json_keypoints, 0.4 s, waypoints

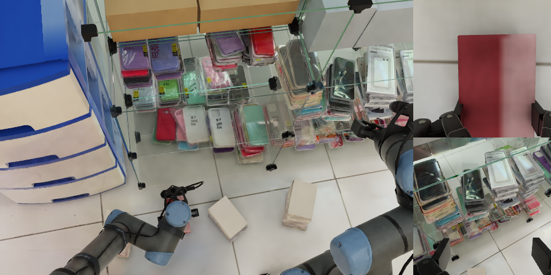R 316 -504 664, 60 -30 -75, -45 -90 0, 88. L 306 -6 41, 17 1 -99, 7 -100 1, 65. Camera -3 -5 1527, 38 -10 -92, -16 -99 4
{"right": {"points": [244.6, -468.4, 753.3, 340.1, -456.1, 663.8, 292.2, -552.4, 664.0]}, "left": {"points": [285.4, -6.5, 159.3, 308.7, -48.2, 41.3, 303.0, 36.7, 40.8]}}

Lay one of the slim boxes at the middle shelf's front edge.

{"right": {"points": [244.5, -468.4, 753.3, 340.0, -456.2, 663.7, 291.9, -552.5, 663.9]}, "left": {"points": [282.3, -16.7, 217.8, 306.4, -69.6, 99.8, 299.1, 37.7, 99.3]}}
